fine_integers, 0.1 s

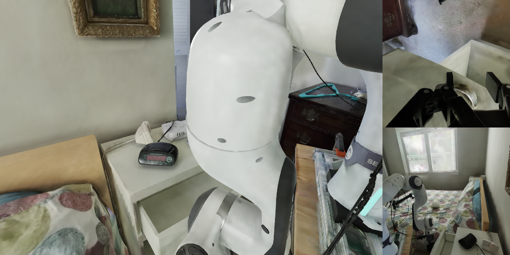R 292 83 34, -1 -69 -73, 37 67 -64, 48. Camera 211 499 633, 39 -81 -44, -90 -44 0
29153,8336,3380,5298,27525,-11014,4759

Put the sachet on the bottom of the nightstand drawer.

28376,8485,3998,5562,27470,-10944,4688
